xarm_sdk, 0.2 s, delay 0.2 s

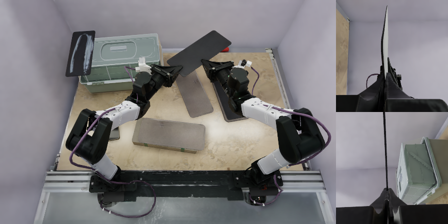R 431 -101 277, 94 33 -2, -2 -1 -100, 2. L 400 11 277, 80 -60 0, 0 0 100, 2. Camera -177 51 966, 48 1 -88, -3 -100 -3
right.set_servo_cartesian([431.5, -101.1, 276.9, -91.0, 0.0, -70.8])
right.set_gripper_position(16)
left.set_servo_cartesian([400.1, 11.5, 276.9, 90.1, 0.2, 53.1])
left.set_gripper_position(17)

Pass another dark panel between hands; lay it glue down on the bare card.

right.set_servo_cartesian([435.8, -101.7, 272.8, -91.3, 0.2, -71.7])
right.set_gripper_position(0)
left.set_servo_cartesian([400.2, 11.6, 273.0, 91.1, 0.3, 53.0])
left.set_gripper_position(0)
